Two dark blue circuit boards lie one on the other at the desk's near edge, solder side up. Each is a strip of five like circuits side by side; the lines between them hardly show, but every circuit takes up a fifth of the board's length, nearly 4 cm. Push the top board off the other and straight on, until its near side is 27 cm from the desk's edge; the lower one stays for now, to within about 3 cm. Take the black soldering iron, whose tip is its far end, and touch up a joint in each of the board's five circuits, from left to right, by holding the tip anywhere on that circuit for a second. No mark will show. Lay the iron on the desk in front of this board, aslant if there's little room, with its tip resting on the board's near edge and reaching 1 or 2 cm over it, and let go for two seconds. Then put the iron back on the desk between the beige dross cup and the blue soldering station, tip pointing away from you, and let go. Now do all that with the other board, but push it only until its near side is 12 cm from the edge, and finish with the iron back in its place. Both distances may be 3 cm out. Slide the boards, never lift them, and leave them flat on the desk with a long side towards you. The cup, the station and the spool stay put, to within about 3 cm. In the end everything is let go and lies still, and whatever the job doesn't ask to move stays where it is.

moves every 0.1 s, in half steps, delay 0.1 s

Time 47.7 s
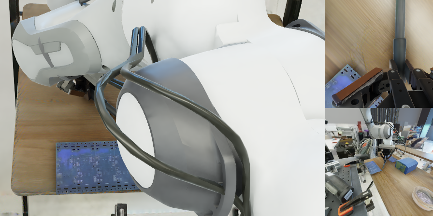C561 R493718367515598490440501420017e526579290

R502496499
R502496499
hold
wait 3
R503500497
R503500497500500500534
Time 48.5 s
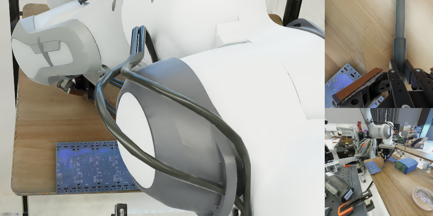C561 R492717368515598490440501420017e526579290

R502500499502500499534
R502500499502500499534
R501500502502500499524
R501502502502500499511
R501504504
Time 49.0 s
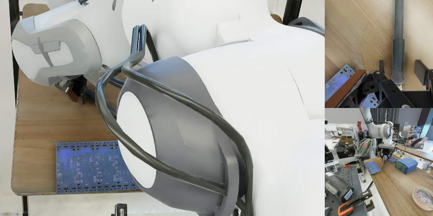C561 R493717367515598490440501420050e526578289

R501504504
R500504504
R499502503
hold
hold
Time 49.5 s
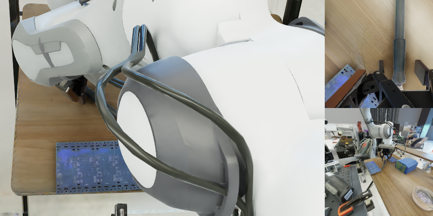C561 R493717367515598490441501420050e526578289

hold
hold
hold
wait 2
R504504499504500505500
R509506496506500510500
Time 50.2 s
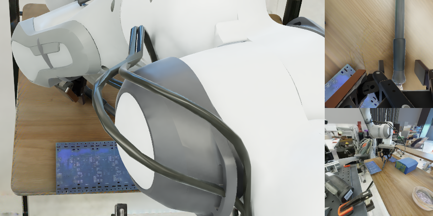C561 R493717367515598491440502420050e526578289

R513506490510500515500
R518500484509500518500
R521494481510500520500
R519494477510500520500
R513494478504498516500
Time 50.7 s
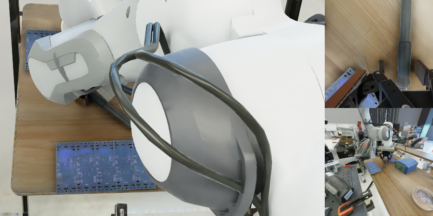C561 R494719368507600499439504421050e528575289

R506494478500496511500
R502494482497496508500
R496494489498496505500
R494494491498496505500
R495494493498496505500
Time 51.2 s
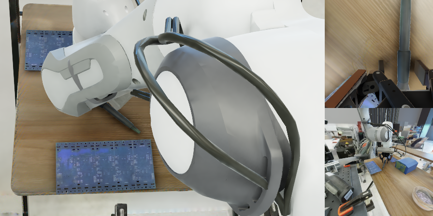C561 R496719366503600502439503421050e531572289

R498494494498496505500
R499494498
R502494499
hold
hold
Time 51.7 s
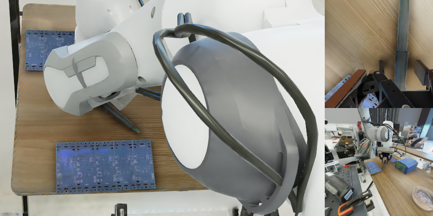C561 R496718365501600501440501420050e533572289

R496500500
R496502500
hold
hold
hold
R498502501499502498460
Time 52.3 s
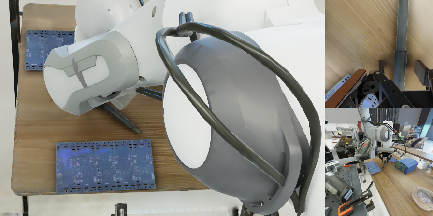C561 R496718365501600501441501420050e533571289

R498502501499502498460
R498502501499502498460
R501502502499502498466
R503502503499500498482
R505502502499500498483
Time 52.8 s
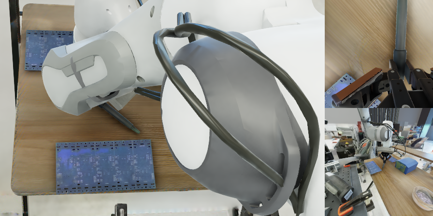C561 R495718365501600501440501420017e533571289

R505502502499500498483
R503502503499500498483
hold
hold
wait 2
R501470502
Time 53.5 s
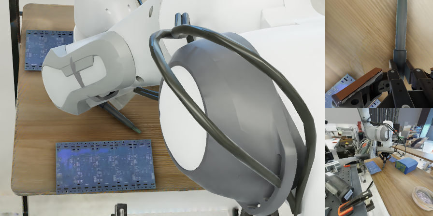C561 R495718365501600500440501420017e532571289

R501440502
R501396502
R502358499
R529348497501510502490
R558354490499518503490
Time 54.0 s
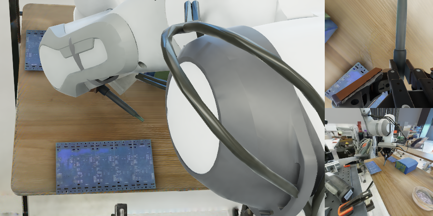C561 R496706368503600501439502421017e534565286

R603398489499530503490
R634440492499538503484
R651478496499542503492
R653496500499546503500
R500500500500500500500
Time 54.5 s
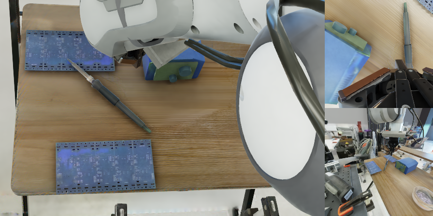C561 R516690371503600499425502434000e541553281

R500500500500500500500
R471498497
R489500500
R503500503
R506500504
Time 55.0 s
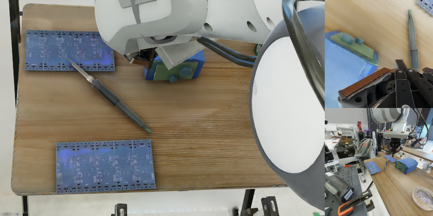C561 R519690371503600498423501436000e543553281

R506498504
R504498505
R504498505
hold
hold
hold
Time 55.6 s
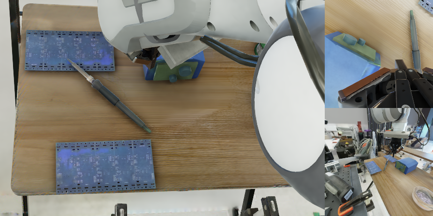C561 R520690371503600498423501437000e543553281

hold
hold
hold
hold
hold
